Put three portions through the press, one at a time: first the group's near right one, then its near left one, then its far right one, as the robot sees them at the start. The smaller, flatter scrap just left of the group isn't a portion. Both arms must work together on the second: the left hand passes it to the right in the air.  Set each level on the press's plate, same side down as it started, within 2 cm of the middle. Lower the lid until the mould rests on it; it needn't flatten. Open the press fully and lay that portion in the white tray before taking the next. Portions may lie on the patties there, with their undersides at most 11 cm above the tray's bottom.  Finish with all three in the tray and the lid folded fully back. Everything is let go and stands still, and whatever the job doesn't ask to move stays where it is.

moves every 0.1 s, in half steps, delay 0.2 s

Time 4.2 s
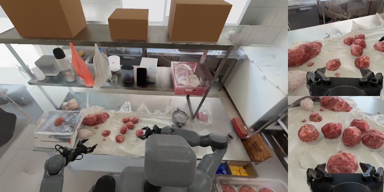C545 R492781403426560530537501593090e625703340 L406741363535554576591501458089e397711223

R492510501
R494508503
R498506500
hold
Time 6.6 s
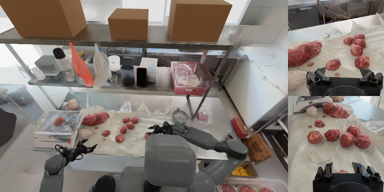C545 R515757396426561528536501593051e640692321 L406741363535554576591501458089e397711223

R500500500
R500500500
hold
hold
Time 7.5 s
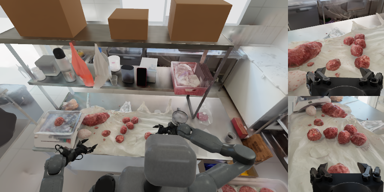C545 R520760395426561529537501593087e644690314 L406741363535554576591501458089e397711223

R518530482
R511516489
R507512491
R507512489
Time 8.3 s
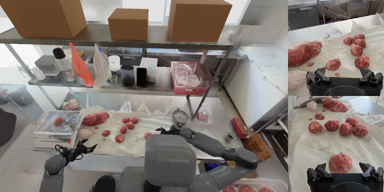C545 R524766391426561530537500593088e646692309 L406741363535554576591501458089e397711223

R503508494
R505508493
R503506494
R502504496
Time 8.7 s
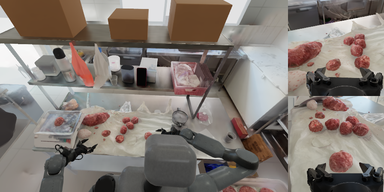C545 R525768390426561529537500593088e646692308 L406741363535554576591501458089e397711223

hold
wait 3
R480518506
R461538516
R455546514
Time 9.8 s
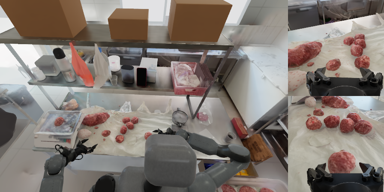C545 R517777394426560530537500593088e641695318 L406741363535554576591501458089e397711223

R485516508
R484516506
R488512505
R491510507
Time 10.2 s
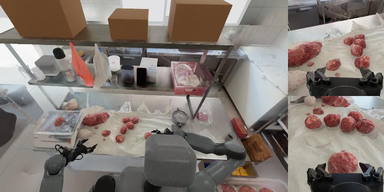C545 R514780394426561529537500593088e639697322 L406741363535554576591501458089e397711223

R490508505
R492508505
R492508505
R492508505
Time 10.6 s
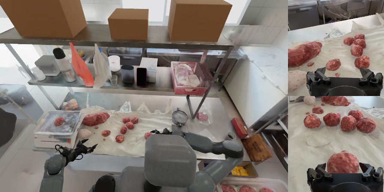C545 R512781395426561529537500593088e638698324 L406741363535554576591501458089e397711223

R494506503
R496504502
hold
hold
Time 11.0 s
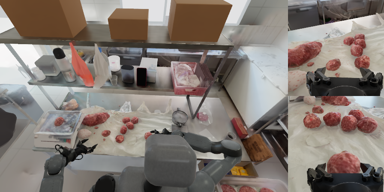C545 R511782395426561529537500593088e637698325 L406741363535554576591501458089e397711223

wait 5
R500500500500500500461
R500500500500500500461
R500500500500500500472
R500500500500500500487
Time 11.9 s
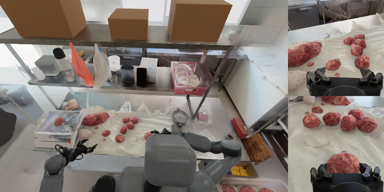C545 R511782396426560529537500593064e637698326 L406741363535554576591501458089e397711223

R500500500500500500489
R500500500500500500489
R500500500500500500489
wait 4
R512466497
R524432494
R540410496
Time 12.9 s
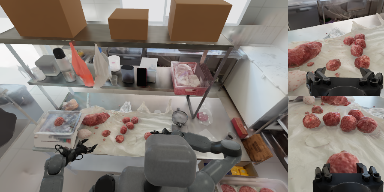C545 R512782395426561529537501593062e638698325 L406741363535554576591501458089e397711223

R552412497
R562420496
R566424496
R568426495
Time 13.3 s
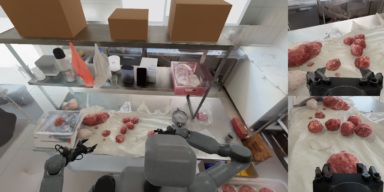C545 R521767392426561528536502593062e644692313 L406741363535554576591501458089e397711223

R570430493
R544454500
R517478506
R500494500
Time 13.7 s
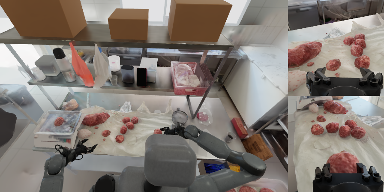C545 R533755391426561529537501593062e648690301 L406741363535554576591501458089e397711223

R500494500
R500494500
R500496500
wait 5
R527506513500510502490e504504482
R599524543500532504490e514514436
R690554558498556502490e519520388
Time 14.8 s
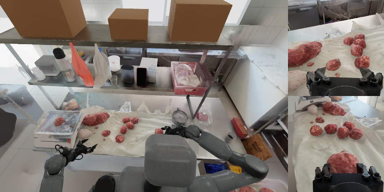C545 R535754392426560531539500592062e649691295 L406741363535554576591501458089e397711223

R756574550498570500490e514518356
R757574519498566498490e505508361
R688560492494546497490e497500402
R585530490496520498490e498500456
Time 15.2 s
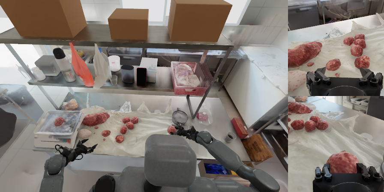C545 R570763401441559556569500573062e652693280 L406741363535554576591501458089e397711223

R520504498
hold
hold
hold
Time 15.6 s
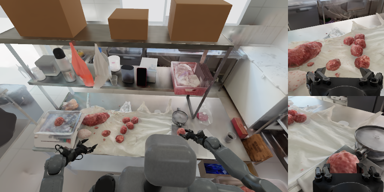C545 R587769400450560563578500562062e651693269 L406741363535554576591501458089e397711223

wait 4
R500504502
R500508502
R500512502
R500514500
R500512500
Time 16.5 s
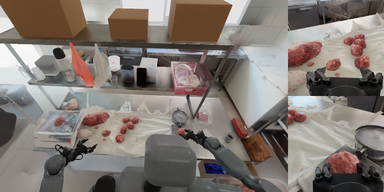C545 R587769400450560563578500562062e651693269 L406741363535554576591501458089e397711223

R500512502
R498512502
R498514502
R498514500
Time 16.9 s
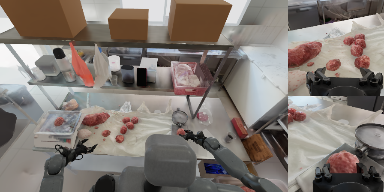C545 R587772401450560563578500562062e651693270 L406741363535554576591501458089e397711223

R500512500
R500512500
R500512502
R500512502
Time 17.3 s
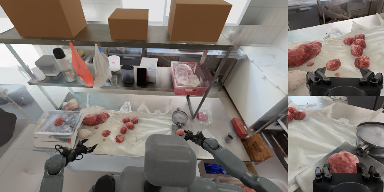C545 R587774401450560563578500562061e651693272 L406741363535554576591501458089e397711223

R498512502
R498512502
R498514500
R500516500
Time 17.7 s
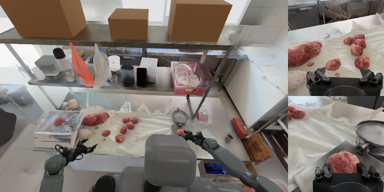C545 R587775401450560563578500562061e651693273 L406741363535554576591501458089e397711223

R500500500500500500490
R500500500
hold
hold
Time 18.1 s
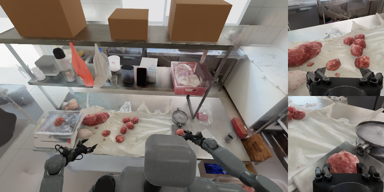C545 R586775402450559563578500562061e652693273 L406741363535554576591501458089e397711223

hold
R500502500500500500529
R500502500500500500529
R500502500500500500521
R500502500500500500506
hold
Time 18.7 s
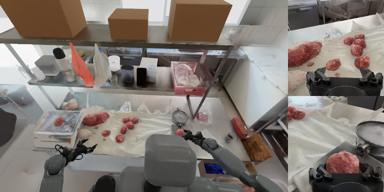C545 R586775402450559563578500562088e652693273 L406741363535554576591501458089e397711223

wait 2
R503462510502508500500
R504422522504514502500
R498396544508522503500
R504402558510530503500
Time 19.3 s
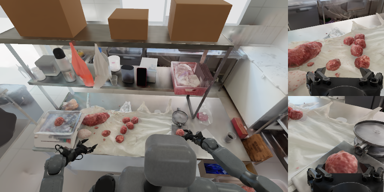C545 R587772403453560565581500559088e652693273 L406741363535554576591501458089e397711223

R496410563510528503500
R494418567510528503500
R495422573510530503500
R493426573508528503500
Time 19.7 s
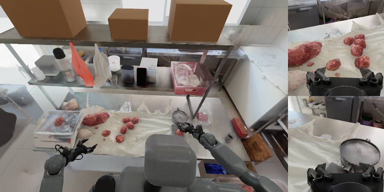C545 R590753416470554579593499536088e651693276 L406741363535554576591501458089e397711223

R489428577510526503500
R494428583510528501500
R494436583508530501500
R490434585510528503500
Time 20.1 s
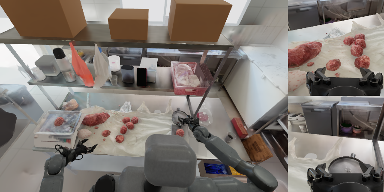C545 R592740431489550586599499513088e650692291 L406741363535554576591501458089e397711223

R485460552506514501500
R486482519
R494496503
hold
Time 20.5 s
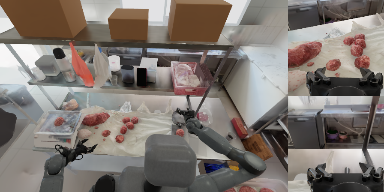C545 R591732442500546589600500500088e647690304 L406741363535554576591501458089e397711223

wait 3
R503504506498500500500e498500504
R508522521494502501500e494498519
R514546543488504501500e486498542
R520574556482504502500e476498561
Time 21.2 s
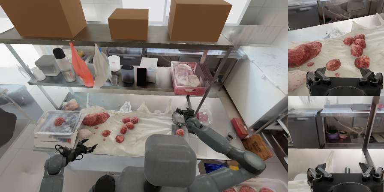C545 R592733444500547588600500500088e646689308 L406741363535554576591501458089e397711223

R523588568478506500500e467498574
R523594572476508500500e456498585
R515592575476508500500e448500589
R515590571478508500500e442502588
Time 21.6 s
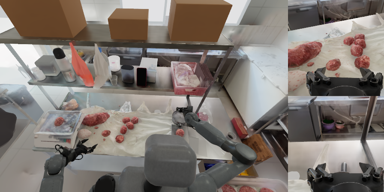C545 R597748456503559581600501495088e640689320 L406741363535554576591501458089e397711223

R510580565480508500500e441504580
R508568558484506500500e443504572
R501550548488506501500e447504559
R499538534490506501500e458504544
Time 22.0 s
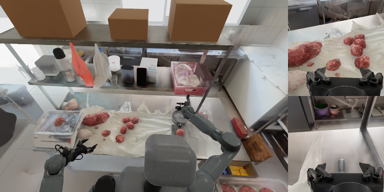C545 R600764470507570571599501489088e630689334 L406741363535554576591501458089e397711223

R496522522e472504527
R497512508e489502511
R500508500
R502506498
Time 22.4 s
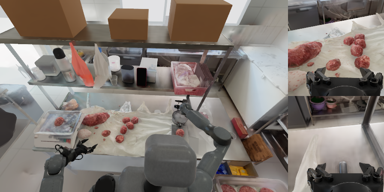C545 R600768474509573568599501486088e624690341 L406741363535554576591501458089e397711223

R500504498
R500504498
R500504498
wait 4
R503518508488500501461
R508536517478500502461
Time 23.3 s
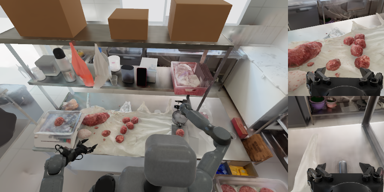C545 R600769474509573568599501486088e622690343 L406741363535554576591501458089e397711223

R508520519486502501472
R503520514488502501490
R501528508484500502500e453488535
R503528510486502501500e447486535
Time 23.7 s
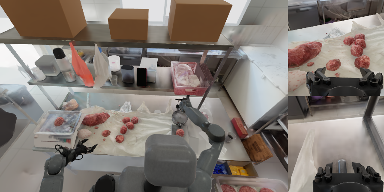C545 R601775476507581558599501486050e616690348 L406741363535554576591501458089e397711223

R505508510494500499500
R503504510
R505510506
R504516502e485490510
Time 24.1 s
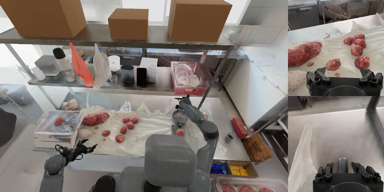C545 R601779477506585553599502486050e610689352 L406741363535554576591501458089e397711223

R502514500e483486510
R506506501
R503502506
R500506504
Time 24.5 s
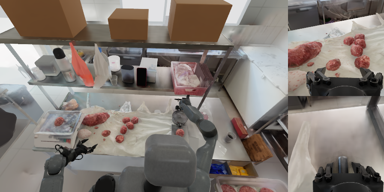C545 R602782477506585552599501486050e608688353 L406741363535554576591501458089e397711223

R502508502
R502506502e489492507
Re488490505
R504494502
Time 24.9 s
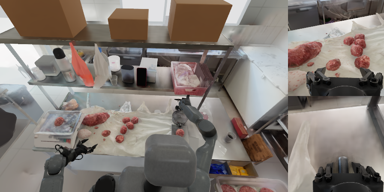C545 R601784477506585552599502486050e607688353 L406741363535554576591501458089e397711223

R500494504
R500496502
hold
hold
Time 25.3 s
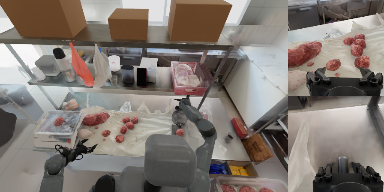C545 R602784478506585553599501486050e606687354 L406741363535554576591501458089e397711223

R502502500
R502508500
R500512500
R500514500
R498512500e485492508
R500512500e485490508
R500500500500500500500
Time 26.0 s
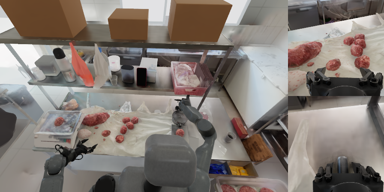C545 R602785478506584553599502485050e606687354 L406741363535554576591501458089e397711223

R500500500
hold
hold
hold
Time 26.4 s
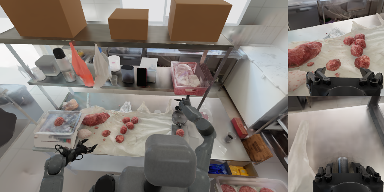C545 R602785479506584553599502486050e605686355 L406741363535554576591501458089e397711223

hold
R500502500500500498460
R500502500500500498460
R498502498500498500461
R500500498500500500475
R500500498500500500475
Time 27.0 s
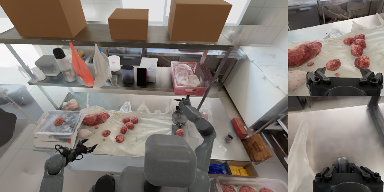C545 R602785479506584553599502486026e604686355 L406741363535554576591501458089e397711223

R500500498500500500475
R500490502504500498490
R500478504510500495490
R500452504520500494490
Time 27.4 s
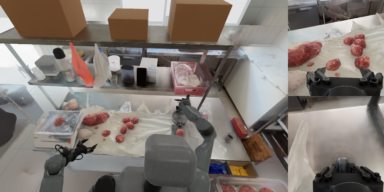C545 R602785479507584554599502485026e606685354 L406741363535554576591501458089e397711223

R501430506528498495490
R498422500528498497490
R500422496526500497490
R497422490524500498490
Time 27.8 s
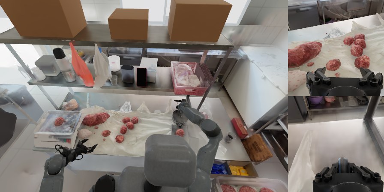C545 R602774480510573568599500486026e613680349 L406741363535554576591501458089e397711223

R497424486522500498490
R496426482520498498490
R494428478520498498490
R493432473518500498490
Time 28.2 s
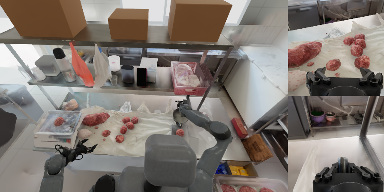C545 R602759478512560579599499486026e621674341 L406741363535554576591501458089e397711223

R493434471514500499490
R493436465512498499490
R492436463512498501490
R490440459511494505490
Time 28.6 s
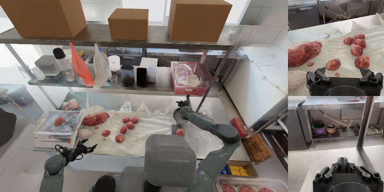C545 R601746473513551585599499486026e628670333 L406741363535554576591501458089e397711223

R490442455511492507490
R489444451511490509490
R487446449511488509490
R487450445509484509490
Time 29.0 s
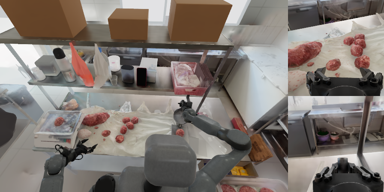C545 R600734464507544589599503490026e635669322 L406741363535554576591501458089e397711223

R486452441509478511490
R487458445509478511490
R489464447509480509490
R487470447507478507490
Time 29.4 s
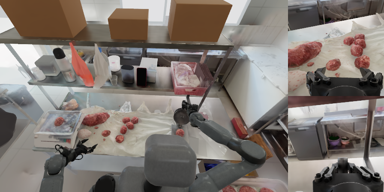C545 R597725454492539592599510504026e644672307 L406741363535554576591501458089e397711223

R487472447507476505490
R487474447509474505490
R487476445508472503490
R486480443506470501490
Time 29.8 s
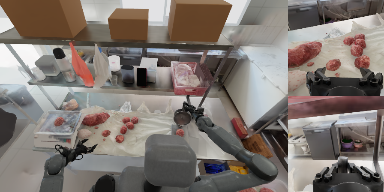C545 R595720444476534591597511521026e649680292 L406741363535554576591501458089e397711223

R486482443506470499490
R488486443508472497490
R486488443510472495490
R486492443509472493490
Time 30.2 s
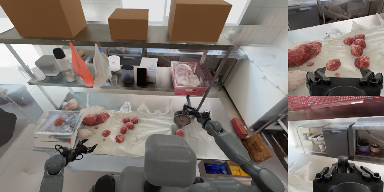C545 R593717433458530585590508542026e651690280 L406741363535554576591501458089e397711223

R486494443509470491490
R485498445509472489490
R485500445509472485490
R484504443512474483490
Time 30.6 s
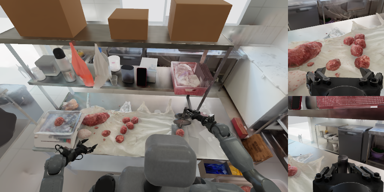C545 R591716423445528578582499558026e651697273 L406741363535554576591501458089e397711223

R484504441514476483490
R484508441514478483490
R484512443514478481490
R485514445516480478490
